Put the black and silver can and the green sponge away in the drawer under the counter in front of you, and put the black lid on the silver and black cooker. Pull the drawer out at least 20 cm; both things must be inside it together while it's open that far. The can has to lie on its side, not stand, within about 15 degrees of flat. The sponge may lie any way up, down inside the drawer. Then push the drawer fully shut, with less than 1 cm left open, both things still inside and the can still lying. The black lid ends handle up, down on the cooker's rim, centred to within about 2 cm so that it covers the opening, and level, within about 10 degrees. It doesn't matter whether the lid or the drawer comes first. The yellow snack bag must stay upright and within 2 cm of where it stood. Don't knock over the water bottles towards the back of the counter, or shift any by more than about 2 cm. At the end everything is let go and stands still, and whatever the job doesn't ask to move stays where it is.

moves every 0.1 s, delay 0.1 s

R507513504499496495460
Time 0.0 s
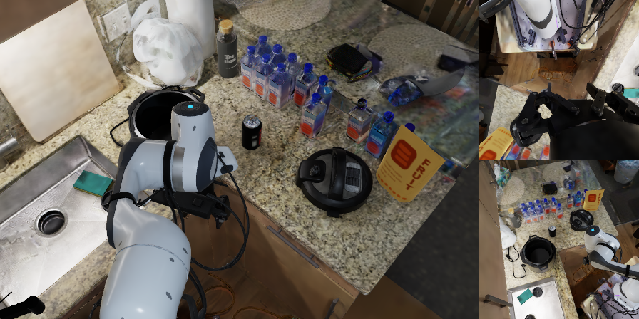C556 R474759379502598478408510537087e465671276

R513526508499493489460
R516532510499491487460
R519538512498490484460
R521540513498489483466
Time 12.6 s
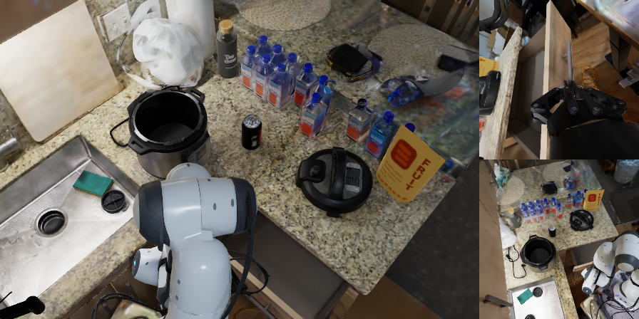C556 R499840363579562502450566444013e478684349

R491500490496502502490
R491500490496502502490
R491500490496502502490
R493500492496502502490
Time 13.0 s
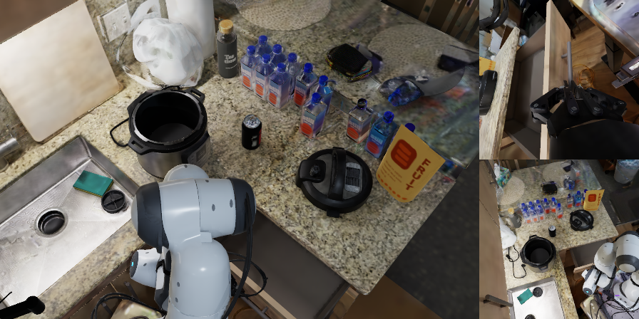C556 R497840361578563501449564443013e478683348

R495500494497502501490
R496500496497502501490
R497500497497502500490
R498500498497502500490
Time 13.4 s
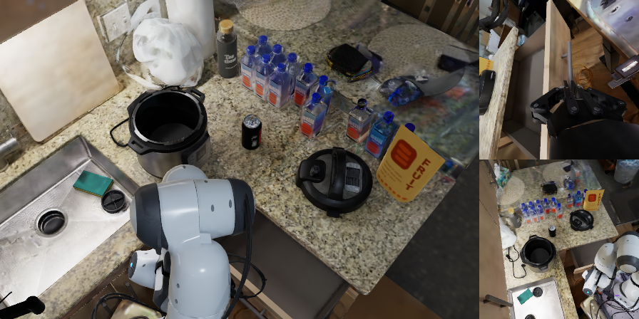C556 R496840360577564501448563442013e478683348

R498500498498502500490
R498500498498502500490
R498500498498502500490
R498500498498502500490
R498500498498502500490
R498500498498502500490
R498500498498502500490
R498500498498502500490
R498500498498502500490
R498500498498502500517
R498500498498502500518
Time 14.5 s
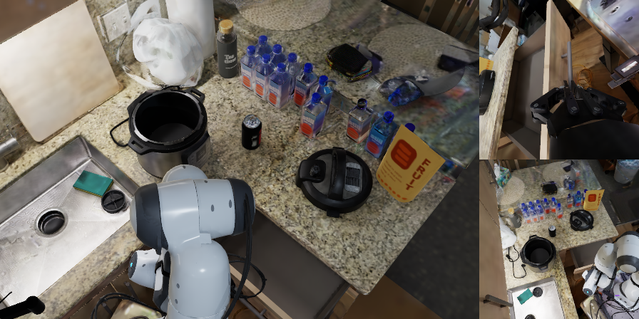C556 R496840360577564501448563442013e478683348

R498500498498502500518
R501497500498502499509
R503496503499502498500
R504496504
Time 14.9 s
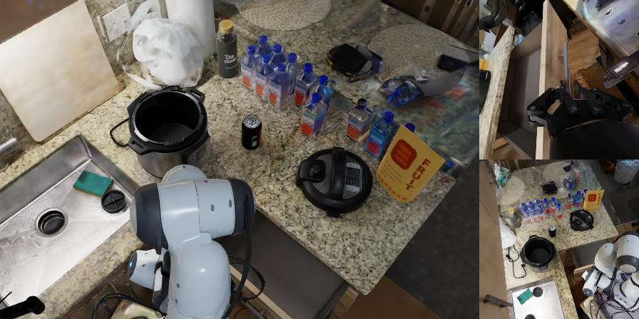C556 R495841358576566498446560441031e478683348

R504496505
R504496505
R504496505
R503497503
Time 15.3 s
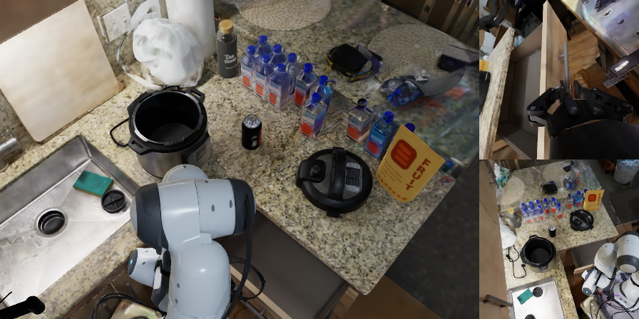C556 R495841359576565497446561442031e478683348

R502498502
R494490501
R485481501
R478473502
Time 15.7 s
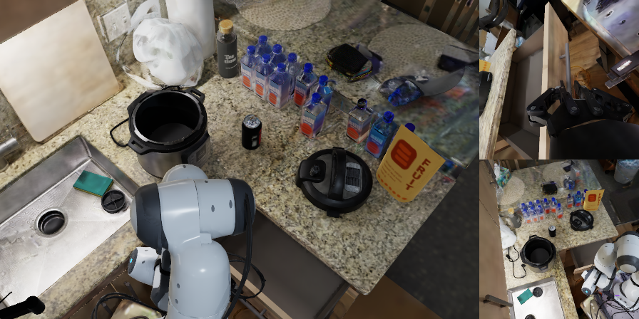C556 R494839358576564496446561442031e477682346

R475467504
R482463504502498499500
R490461503503498499500
R496460502503498500500
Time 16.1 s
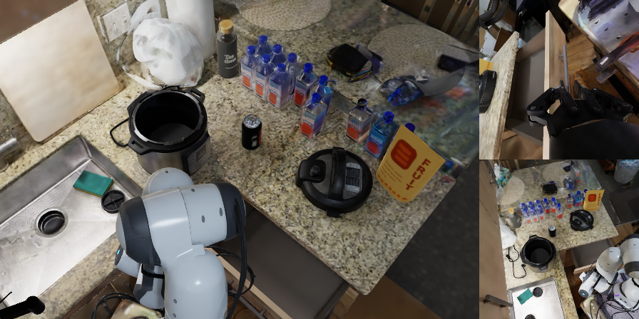C556 R487831360576565494445560442031e472677337

R499460502503499500500
R511455514506502506500
R523451527508506511500
R533455534510507512500
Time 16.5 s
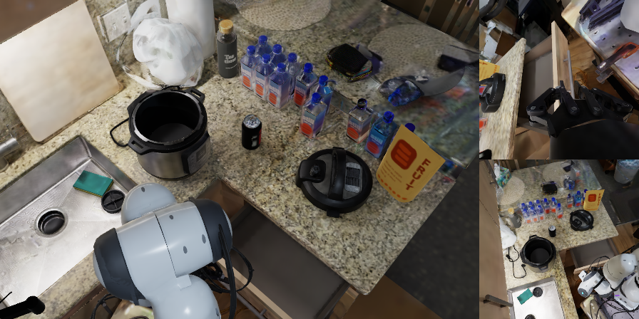C556 R487820362574567491440558445031e468671321

R539460536510507512500
R538469532509506511500
R527482521507504509500
R524487521506505509500
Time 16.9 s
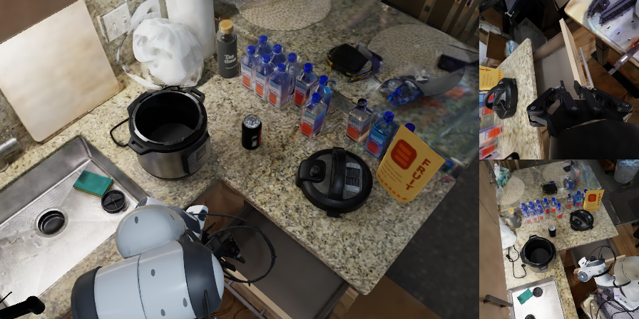C556 R499809373566575491431556454031e465668305

R523488525505505509500
R527486531506506510500
R522488528505505508500
R524488529505505509500
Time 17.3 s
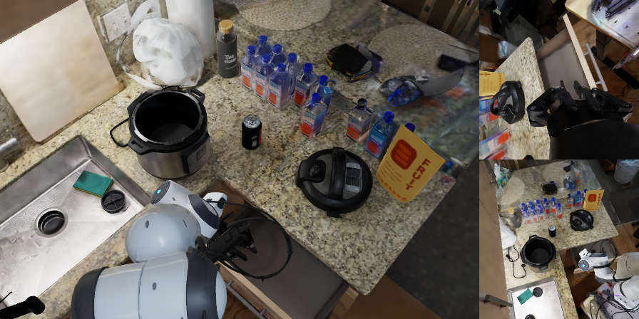C556 R506805379560579490424552461031e467667303

R524488531505505509500
R527488535505506510500
R522491530505505508500
R524493531504505508500
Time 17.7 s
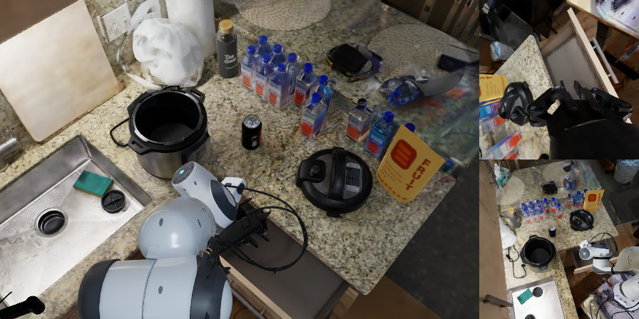C556 R514799387554584490419548468031e469667304

R525494533504505509500
R528493537505506510500
R524496532504505509500
R526496533504505508500
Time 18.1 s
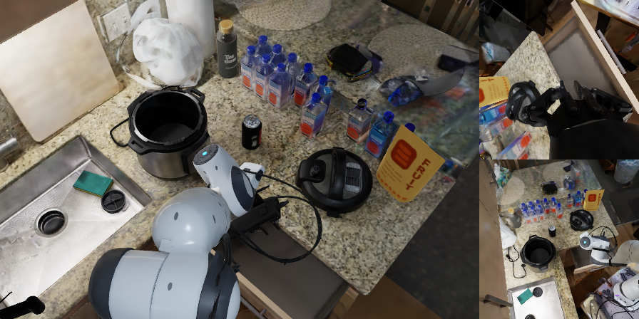C556 R522795394547588490413543474031e472667307

R527495535504505509500
R531493538505506509500
R527495533504505507500
R529495533503505507500
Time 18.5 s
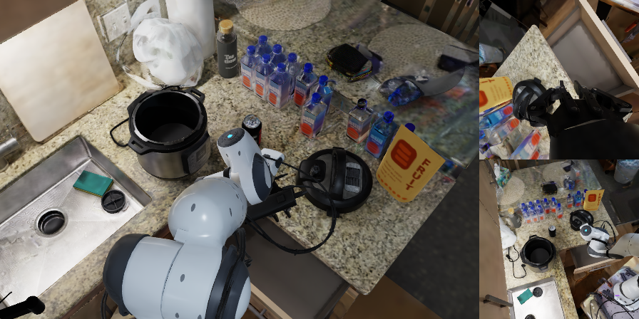C556 R529791402539592491409537481031e476668311

R529495534503506508500
R533493537503507509500
R529495530502506507500
R531495530501506507500
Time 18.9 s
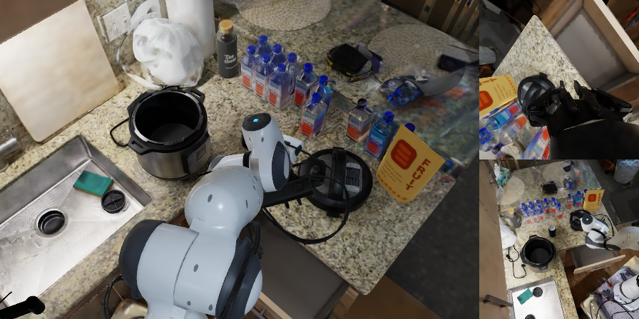C556 R537788411531595493405530488031e481669317

R531495531501506507500
R534493535502507508500
R530495530501506506500
R532497531501506507500
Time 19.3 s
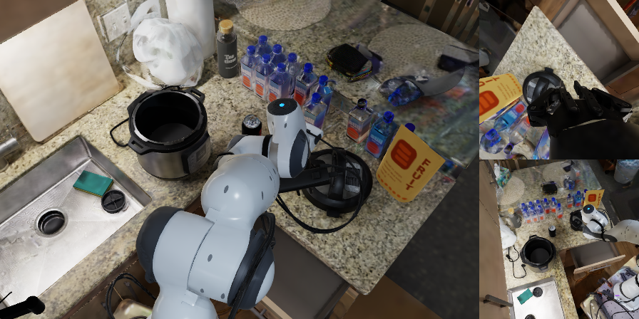C556 R544784418524597495403524494031e486671322

R533498532501507508500
R537498536502508509500
R532500530501506507500
R534504532501507507500
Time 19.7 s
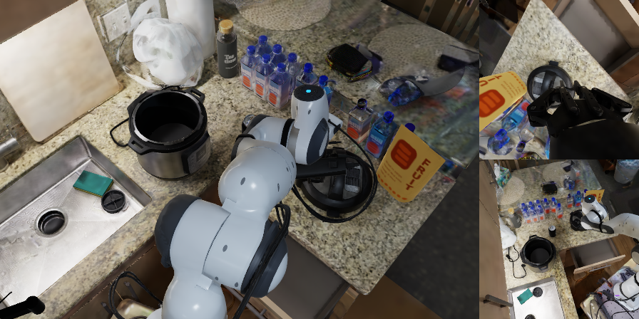C556 R552782426516599497401516501031e492674329

R535507533501507508500
R535508534502507508500
R534509531501506507500
R531511527501506506500
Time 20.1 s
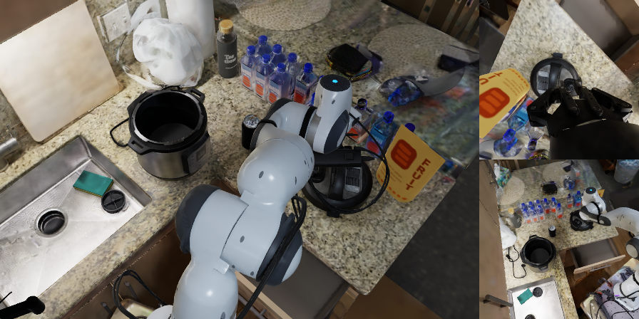C556 R560782434508600499401508508031e499679335

R526512524500505505500
R522512521500504504500
R519511517500504503500
R517510514499503502500
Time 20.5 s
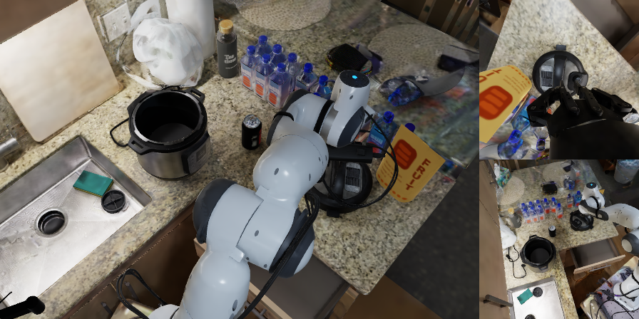C556 R566784440503600501401503512031e504684341

R515509511499503502500
R514509510499503502500
R514509510499503502500
R514509509499502502500
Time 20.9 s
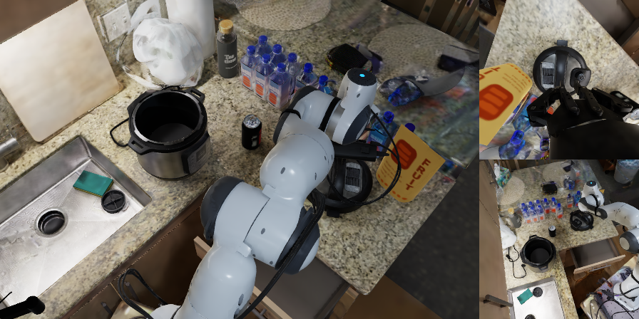C556 R568785442501600501401501514031e507687343

R513509507
R510508505
R508507503
R506506502
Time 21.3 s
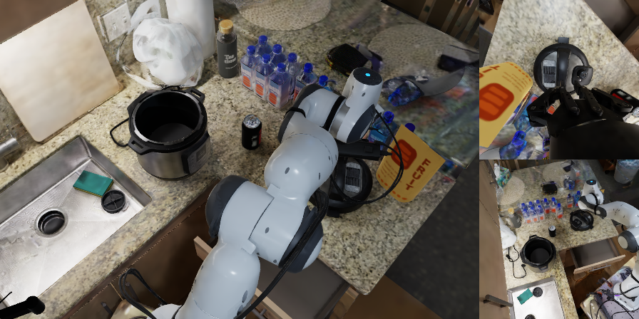C556 R570785444500600502401500514031e509689345

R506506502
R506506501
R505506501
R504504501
